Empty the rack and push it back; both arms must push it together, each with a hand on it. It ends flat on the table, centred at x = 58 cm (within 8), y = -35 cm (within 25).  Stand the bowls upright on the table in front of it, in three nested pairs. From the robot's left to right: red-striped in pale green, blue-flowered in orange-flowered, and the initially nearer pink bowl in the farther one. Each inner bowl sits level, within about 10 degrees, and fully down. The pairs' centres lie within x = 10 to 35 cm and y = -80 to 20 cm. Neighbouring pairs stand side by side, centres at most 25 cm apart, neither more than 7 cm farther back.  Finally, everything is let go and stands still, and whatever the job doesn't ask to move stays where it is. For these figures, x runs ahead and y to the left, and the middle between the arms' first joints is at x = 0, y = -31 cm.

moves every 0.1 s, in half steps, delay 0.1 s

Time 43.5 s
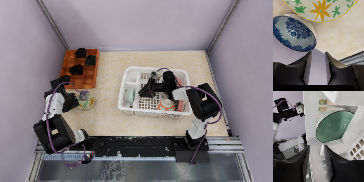C561 R496703356403522514523597505034 L383717336488597521550524417030

L496490507
L500496500
hold
hold
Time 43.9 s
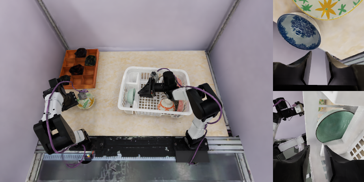C561 R496703356403522514523597505034 L382716337487597523548526416030

hold
hold
hold
hold
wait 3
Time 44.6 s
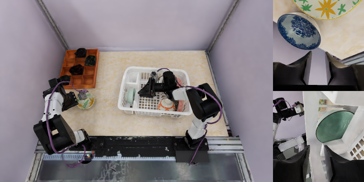C561 R496703356403522514523597505034 L382715337487597523548526416030

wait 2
L498526504
L495548510500498500500
L494560511
L495568510499498501500
L494554511
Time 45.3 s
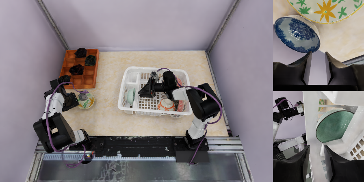C561 R496703356403522514523597505034 L382721337488597521548525416030

L493540513
L494528511
L497524506
L500522503501498501486
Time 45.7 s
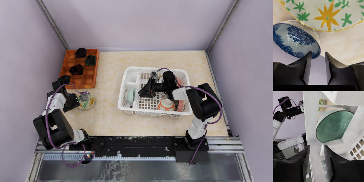C561 R496703356403522514523597505034 L381724339487596524548527416030

L500522497499498501486
L502520496499498501490
L502518496
L502518496
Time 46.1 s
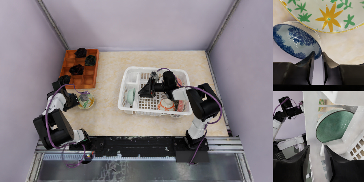C561 R496703356403522514523597505034 L381725340486596525548528417017

L502516496
L500510497497498500483
L499504499499498501483
L499500499499500501491
